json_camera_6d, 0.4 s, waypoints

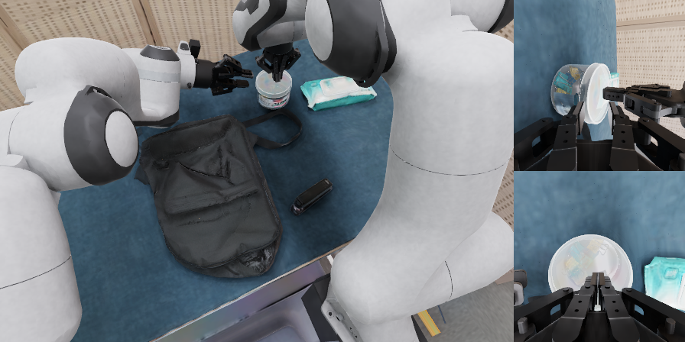R 59 -278 955, 2 47 88, 97 -23 11, 1. L -35 -263 938, 89 -3 46, 38 -52 -76, 29. Camera 805, -1 -47 -88
{"right": {"position": [0.059, -0.278, 0.955], "rotation": [-0.256, -0.849, 0.463, 0.966, -0.234, 0.105], "gripper": 0.001}, "left": {"position": [-0.035, -0.263, 0.938], "rotation": [-0.259, -0.852, 0.455, 0.379, -0.523, -0.763], "gripper": 0.029}}

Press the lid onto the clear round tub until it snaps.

{"right": {"position": [0.057, -0.272, 0.963], "rotation": [-0.256, -0.849, 0.462, 0.967, -0.233, 0.106], "gripper": 0.000}, "left": {"position": [-0.063, -0.260, 0.923], "rotation": [-0.260, -0.850, 0.457, 0.382, -0.526, -0.760], "gripper": 0.036}}
